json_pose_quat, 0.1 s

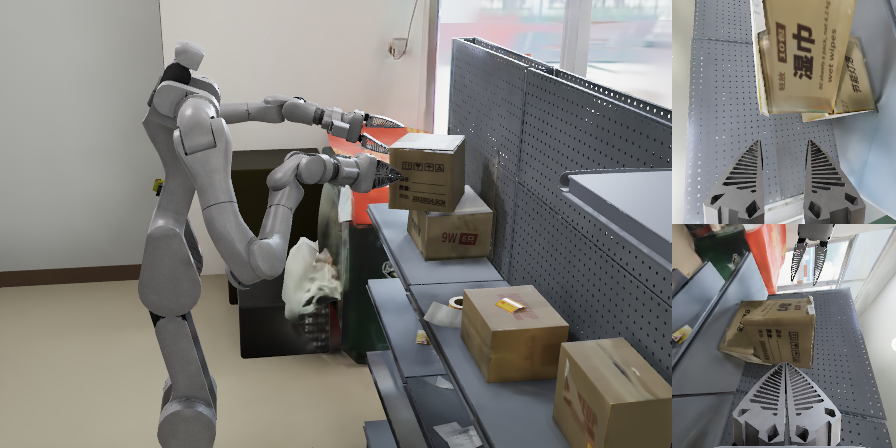R 387 99 289, 82 52 -25, 21 14 97, 0. L 459 458 302, 93 -25 -26, -24 12 -96, 80. Base. Camera -44 -1848 875, 13 93 -34, 99 -13 0
{"right": {"position": [0.387, 0.099, 0.289], "rotation": [0.297, 0.378, 0.693, 0.537], "gripper": 0.000}, "left": {"position": [0.459, 0.458, 0.302], "rotation": [0.382, -0.465, 0.642, -0.475], "gripper": 0.080}, "base": [0.000, 0.000, 0.000]}

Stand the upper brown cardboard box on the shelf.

{"right": {"position": [0.404, 0.112, 0.283]}, "left": {"position": [0.482, 0.438, 0.285], "rotation": [0.354, -0.439, 0.663, -0.492]}}
